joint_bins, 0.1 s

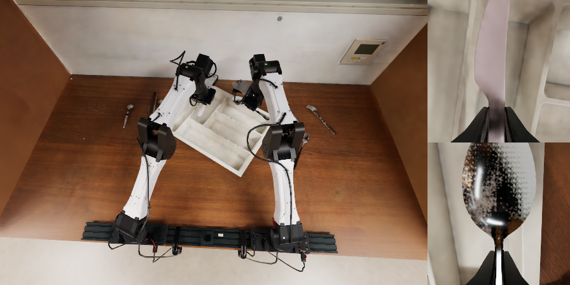R joints 10 151 155 -84 -3 -47, 524 -150 96, 15 9 -99, 83 -56 8, 6. L joints -22 150 155 -73 1 2, 543 42 98, 30 -15 -94, -38 -92 2, 13. Camera -29 -22 819, 45 2 -89, 5 -100 0

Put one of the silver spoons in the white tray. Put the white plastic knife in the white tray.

128 127 122 132 128 128 0 128 130 129 127 128 128 0
